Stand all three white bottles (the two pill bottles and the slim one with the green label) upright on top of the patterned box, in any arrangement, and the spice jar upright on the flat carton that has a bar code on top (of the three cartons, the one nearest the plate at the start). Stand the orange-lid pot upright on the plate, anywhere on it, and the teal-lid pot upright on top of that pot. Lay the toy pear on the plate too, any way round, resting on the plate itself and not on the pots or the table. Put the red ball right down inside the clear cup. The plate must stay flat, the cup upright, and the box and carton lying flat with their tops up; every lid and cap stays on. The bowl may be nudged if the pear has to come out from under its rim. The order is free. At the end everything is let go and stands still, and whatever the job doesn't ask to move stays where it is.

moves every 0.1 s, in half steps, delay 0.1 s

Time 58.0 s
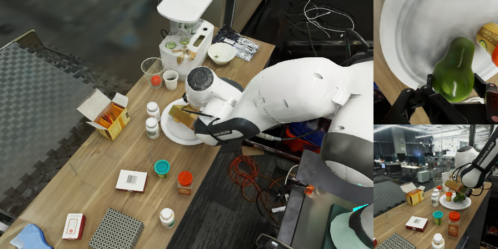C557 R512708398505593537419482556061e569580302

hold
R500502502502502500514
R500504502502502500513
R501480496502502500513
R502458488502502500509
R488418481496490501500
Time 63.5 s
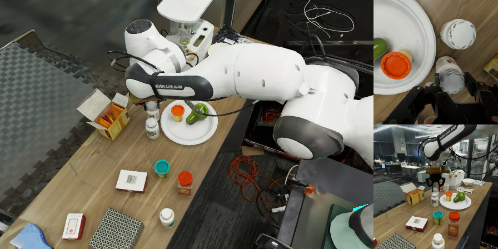C557 R466695394499600500402499480039e562604324

R507324469498484498490
R505308448499472496490
R497334407501462494490
R488364373501454494490
R480416343502448492490
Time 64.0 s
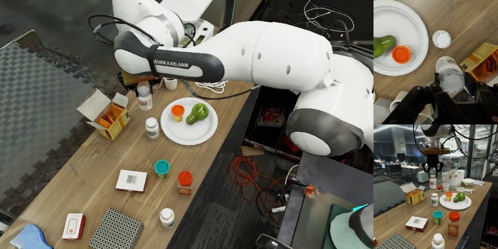C557 R462667386496600499406496466039e565596321

R481454326502442492490
R487482319502438492490
R491492320504436493490
R490492326505434495490
R489490328505432497490
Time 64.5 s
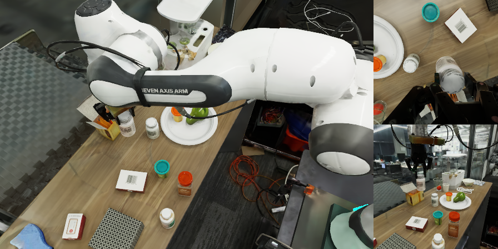C557 R453660353498600498425497434039e565588309

R488488332505430497490
R486488334505430497490
R484488335506434499490
R481490337506436499490
R479498338506440499490
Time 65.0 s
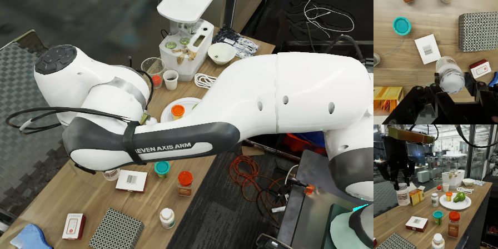C557 R446660317499600497461497408039e565585298

R474506341506442499490
R473538357506448499490
R467568375506454499490
R470592418506466499490
R475604454506476501490
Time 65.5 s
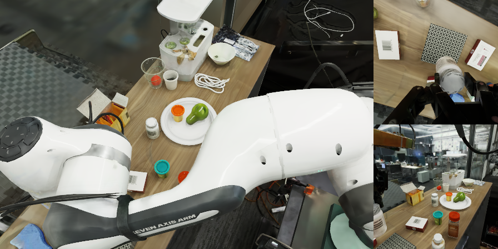C557 R442665286500600498494498400039e562587289

R480586488506486501490
R487566505504492501490
R494540511
R498522512
R499506512
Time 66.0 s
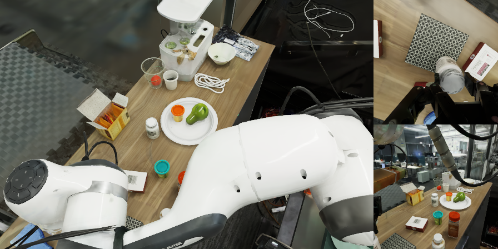C557 R439682280501600498502498400039e557594287

R499498512
R501498513
R501498513
R502498511
R502498511
R502498509
R503498505
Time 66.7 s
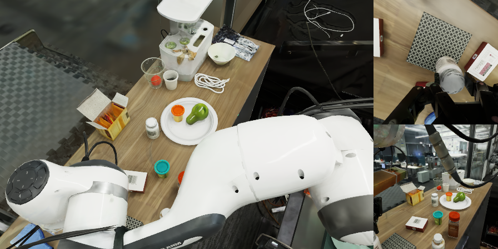C557 R439682281500600499503499400039e557594288

R504498503
R502498500
R504498501
R504498501
R502498498
R504498499
R504498499
R502498498
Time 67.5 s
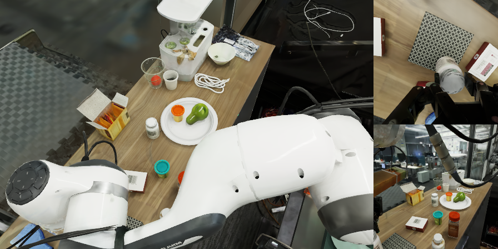C557 R439682282500600500503500400039e557594288

R502498500
hold
hold
R500498500500502500514
R500500500500502500514
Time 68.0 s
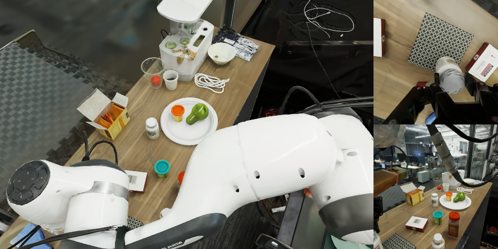C557 R439682282500600500503500400039e558594288

R508476502500502500514
R515452505500502500509
R551438529500504502500
R589432551500506502500
R629450578499510504515
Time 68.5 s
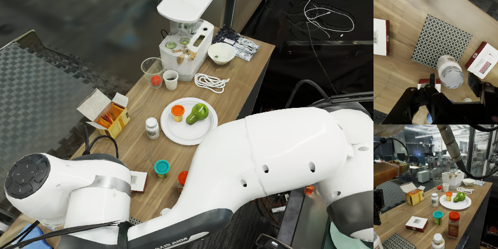C557 R441677284499600500502500400053e561589289

R658466595498514508515
R679488601498516510513
R691504602498518510505
R700522599498516510500
R696530598498516512500
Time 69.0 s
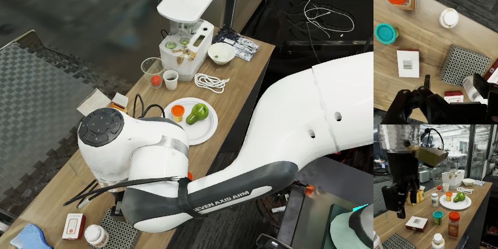C557 R464671303493600502492501400067e582568293

R677536590498512512500
R658540582498508510500
R618534560496504507500
R585528542497500505500
R543514521497500505500
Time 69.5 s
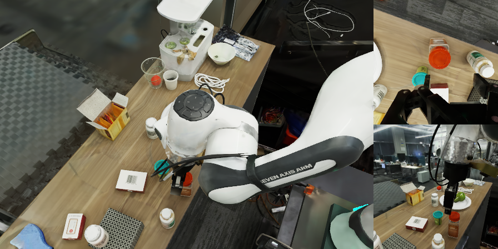C557 R494679319490599503485502401067e601558294

R514502509497498505500
R495496503
R489492504
R487492505
R487492505
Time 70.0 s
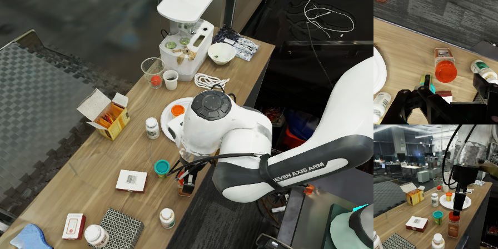C557 R499681321489599503485501401067e605557294

R487494505
R489496506
R491496504
R492498500
R494502499
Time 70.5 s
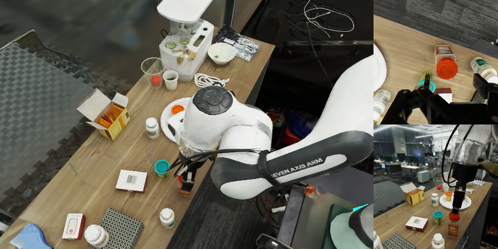C557 R498680322487599502485500401067e605557294

R496504497
R498504498
R498504500
R500504500
R500504500
hold
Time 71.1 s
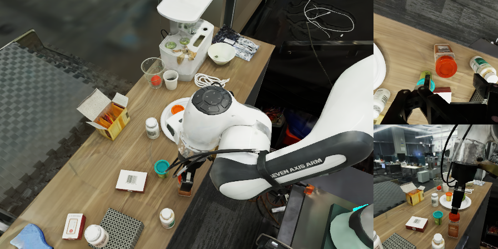C557 R497680321487599502486500401067e605557294

hold
hold
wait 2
R502528502
R499554504
R499574506
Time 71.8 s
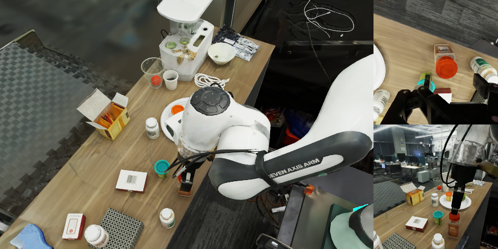C557 R497681321488599501486500401067e604557294

R495582505
R495562505
R495538503
R497514504
R497500504
